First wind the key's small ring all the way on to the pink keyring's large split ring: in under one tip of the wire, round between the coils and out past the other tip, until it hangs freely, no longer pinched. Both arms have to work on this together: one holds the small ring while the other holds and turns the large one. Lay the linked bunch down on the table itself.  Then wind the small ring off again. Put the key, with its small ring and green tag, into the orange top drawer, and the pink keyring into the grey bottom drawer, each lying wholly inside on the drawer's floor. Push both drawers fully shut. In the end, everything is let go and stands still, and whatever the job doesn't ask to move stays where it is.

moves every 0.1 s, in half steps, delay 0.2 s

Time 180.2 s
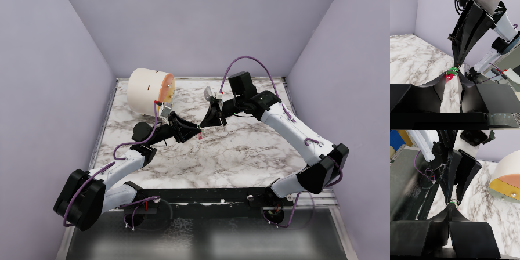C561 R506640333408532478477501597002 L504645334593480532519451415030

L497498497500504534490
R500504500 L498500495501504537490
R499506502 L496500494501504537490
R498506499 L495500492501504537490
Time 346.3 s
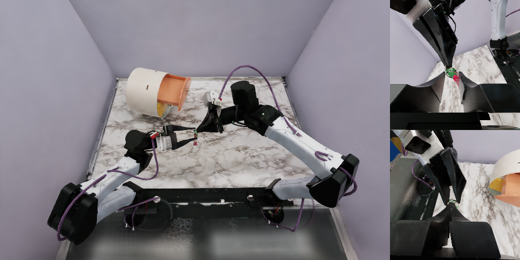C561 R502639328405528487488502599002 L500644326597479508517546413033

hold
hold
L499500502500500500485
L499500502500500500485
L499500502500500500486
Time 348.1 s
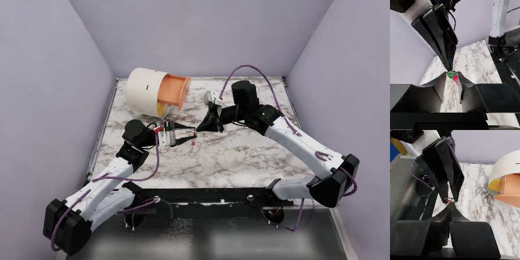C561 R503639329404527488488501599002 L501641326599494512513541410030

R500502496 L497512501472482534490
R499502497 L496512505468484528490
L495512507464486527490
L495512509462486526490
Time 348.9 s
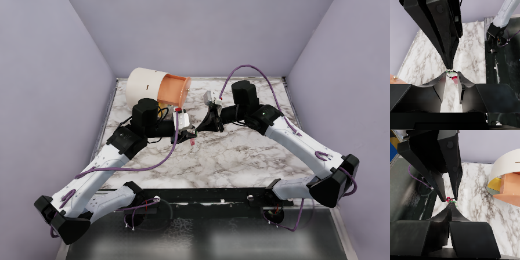C561 R503639329405527489489502599002 L501641326593531521516517403030

hold
R500496500
R502494501
R502496501
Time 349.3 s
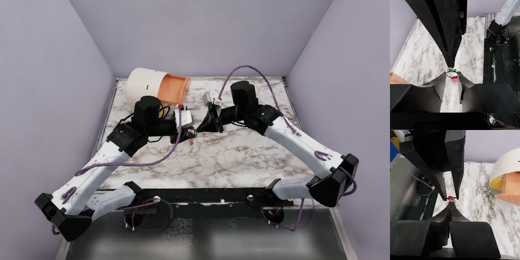C561 R503640329405528488488503599002 L500642327591536521518512402030

R500494500
R500494500
R500496500
R500496500
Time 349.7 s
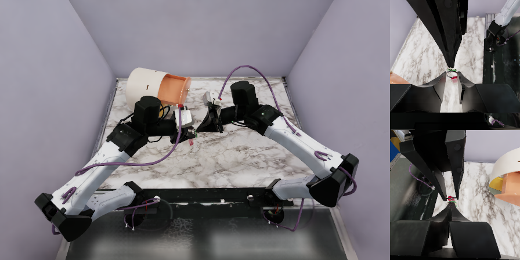C561 R503640329405528488488503599002 L500642327591536522519512402030

R500496500
R501496498
R500496500 L502498501488496498490
R500496500 L501498503472490496490
R501496498 L500498504460484493490
R500496500 L500498506452480492490
R501496498 L500500506448478491490
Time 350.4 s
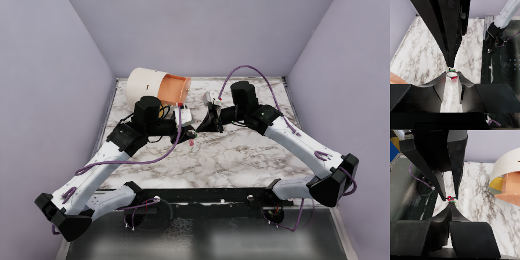C561 R503640329405528488488503599002 L500641326591535522521506402030

R500496500 L497502507443478491490
R500496500 L496502505442478491490
R501496498 L497502503442478491490
R499496497 L498500499442480489490
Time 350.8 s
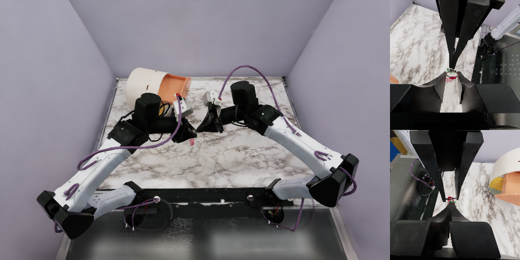C561 R503640329405528488488503599002 L500641327590536524531484406030

R499496497 L499500497440482488490
R500496500 L498498499441482486490
L498498499441482486490
L499498497449486483490
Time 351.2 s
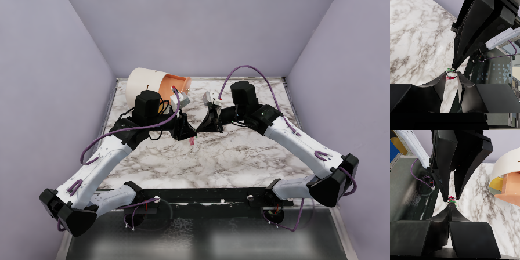C561 R503640329405528488488503599002 L500641329589538525540460417030

L500498496459490478490
L501500496465492474490
L501504498470494472490
L501504496484498464490
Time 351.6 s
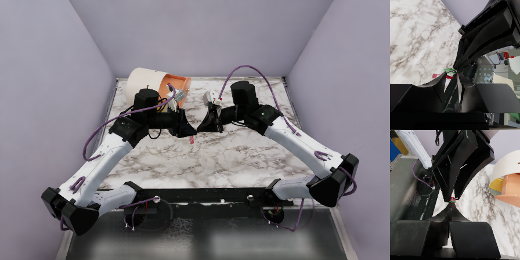C561 R502639328405527487487502599002 L500641329590536525543440432030

L503504497496502456490
L505502498505504448490
R499496502 L507494498511504444490
R497494501 L506482500512504457490
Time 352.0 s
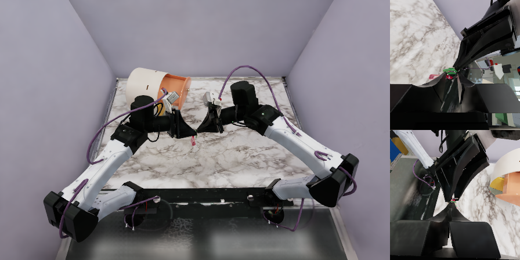C561 R503640328405528487488503599002 L500644329594524526535428440030

R497494501 L504480501511504472490
R497492501 L502478501508504486490
R497494503 L502484501507504492490
R497500501 L500494500504502495490
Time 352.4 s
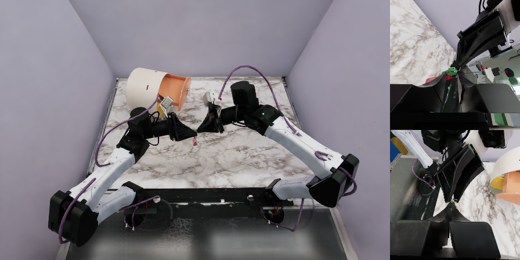C561 R503640328405528488488503599002 L500644329596505526521424438030

hold
R498504499 L500508500
R498504499 L500508500
R498504499 L500508500
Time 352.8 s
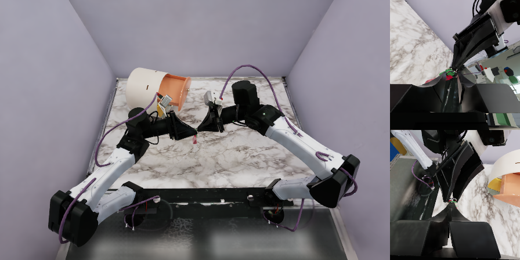C561 R503639329404527489488501599002 L500641329597501526518426436030

R498504499 L500508500
R498504499 L500508500
R498504499 L500508500
R498504499 L500508500
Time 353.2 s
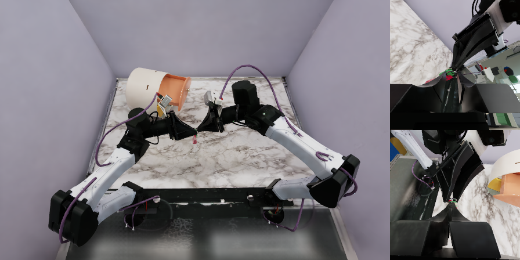C561 R503639329404527488488501599002 L500641329597500525517426435030

L500508500
L500508500497500503514
L500508500
L500506500
L499504502499500502489
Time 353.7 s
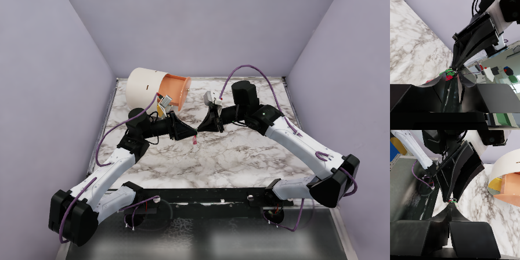C561 R503639329405527488488502599002 L500642329597500525517426435036

R503500503 L500502500500500500488
R503500503 L499500502500500500491
R503500503
hold
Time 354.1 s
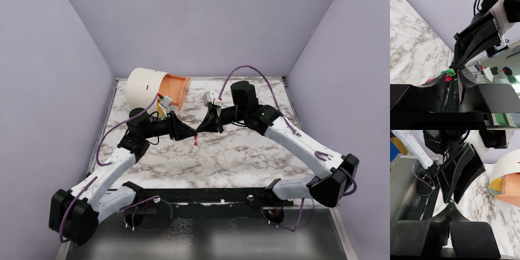C561 R502639328405528488488502599002 L500642329597501525518425436031

hold
L498498499502500501510
L498498499502500501510
L492498499509500499515
